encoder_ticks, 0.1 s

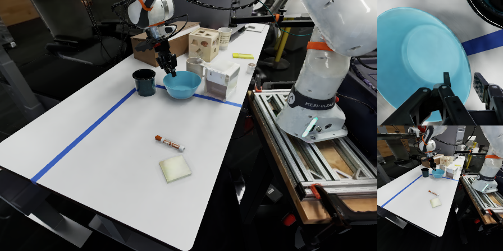R joints -21 47 -23 -91 18 111 88, 448 -366 64, -30 27 -92, 60 -69 -40, 37. Camera 404 509 535, -3 -73 -68, -100 4 1
1815,2578,1784,1011,2253,3306,3050,37

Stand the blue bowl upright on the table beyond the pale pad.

1815,2581,1789,994,2260,3346,3046,37
